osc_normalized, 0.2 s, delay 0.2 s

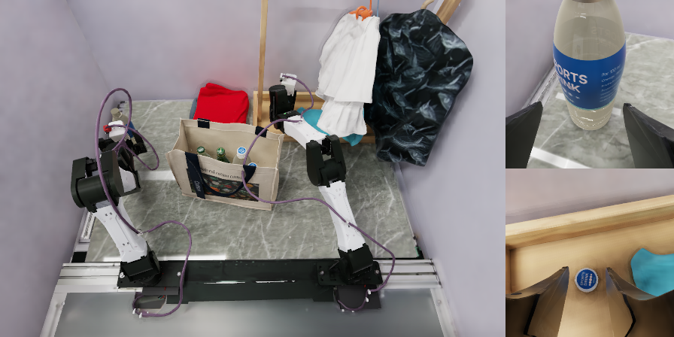R 669 -142 77, 90 -23 -37, -24 -97 2, 43. L 469 462 97, 94 32 -10, 32 -95 -1, 87. Camera -175 13 970, 51 -2 -86, -1 -100 2

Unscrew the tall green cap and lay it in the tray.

[-0.157, 0.151, 0.339, 0.146, -0.175, 0.222, 0.00, -0.147, -0.091, 0.271, -0.007, 0.003, -0.085, -1.00]
